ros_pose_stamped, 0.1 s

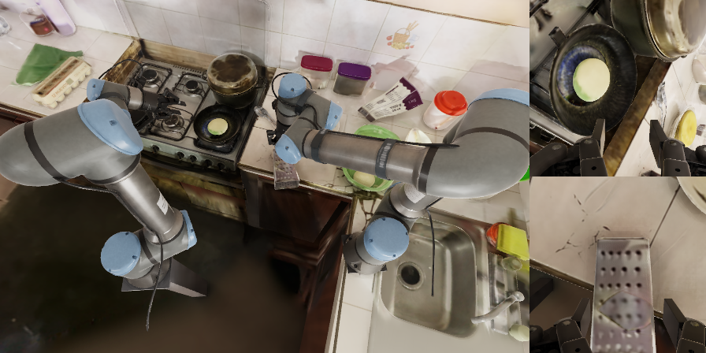R 383 -123 294, 0 0 -100, 6 -100 0, 64. L 580 282 307, 32 -67 -67, 29 -60 74, 41. Camera -186 -11 1160, 46 -3 -89, -6 -100 1
right_pose: {position: {x: 0.3833, y: -0.1235, z: 0.2936}, orientation: {x: 0.999, y: 0.032, z: -0.001, w: 0.001}}
right_gripper: {position: 0.0639}
left_pose: {position: {x: 0.5797, y: 0.2815, z: 0.3072}, orientation: {x: 0.890, y: 0.202, z: 0.089, w: 0.398}}
left_gripper: {position: 0.0412}

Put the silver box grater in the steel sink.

right_pose: {position: {x: 0.3878, y: -0.1229, z: 0.2829}, orientation: {x: 0.999, y: 0.035, z: 0.000, w: 0.000}}
right_gripper: {position: 0.0876}
left_pose: {position: {x: 0.5796, y: 0.2814, z: 0.3070}, orientation: {x: 0.891, y: 0.202, z: 0.089, w: 0.398}}
left_gripper: {position: 0.0409}
